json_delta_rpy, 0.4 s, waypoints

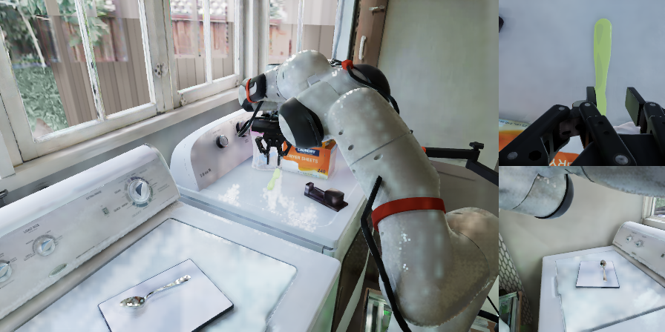R 465 -579 81, -1 1 -100, 99 11 -1, 36. Camera 130 475 606, 34 -83 -44, -93 -38 0

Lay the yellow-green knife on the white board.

{"arm": {"position": {"x": -2.2, "y": -0.1, "z": -75.8}, "rotation": {"roll": -0.6, "pitch": -0.2, "yaw": 0.0}, "grip": 0.47}}
